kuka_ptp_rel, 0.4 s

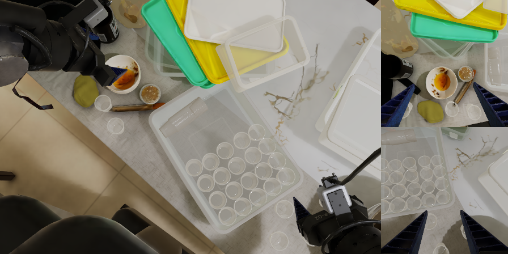R joints -4 -76 8 -129 -79 53 -111, 338 -217 139, 37 50 -78, 84 -53 6, 60. L joints -3 38 25 -138 53 101 86, 345 312 178, 55 -16 -82, -27 -96 1, 103. Camera 186 -15 821, 19 13 -97, 57 -82 0

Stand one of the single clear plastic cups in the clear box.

R: PTP_REL {A1 -9.98, A2 -0.67, A3 6.10, A4 3.08, A5 -6.49, A6 10.20, A7 -7.18}
R: GRIP(60.3)
